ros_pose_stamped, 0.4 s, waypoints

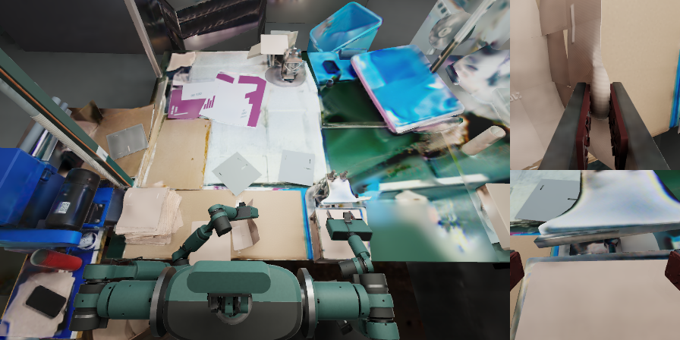R 322 -420 203, 79 0 -61, -1 -100 -2, 86. L 330 -33 121, 18 -44 -88, 0 -89 45, 9. Camera 18 -36 1186, 46 -2 -89, 1 -100 2
right_pose: {position: {x: 0.3216, y: -0.4204, z: 0.2027}, orientation: {x: -0.897, y: 0.009, z: -0.442, w: 0.005}}
right_gripper: {position: 0.0860}
left_pose: {position: {x: 0.3300, y: -0.0328, z: 0.1213}, orientation: {x: 0.969, y: 0.020, z: 0.086, w: 0.229}}
left_gripper: {position: 0.0086}

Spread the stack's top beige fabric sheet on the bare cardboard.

right_pose: {position: {x: 0.3215, y: -0.4204, z: 0.2026}, orientation: {x: -0.897, y: 0.009, z: -0.442, w: 0.005}}
left_pose: {position: {x: 0.3342, y: -0.0659, z: 0.1102}, orientation: {x: 0.967, y: 0.017, z: 0.088, w: 0.239}}
left_gripper: {position: 0.0000}
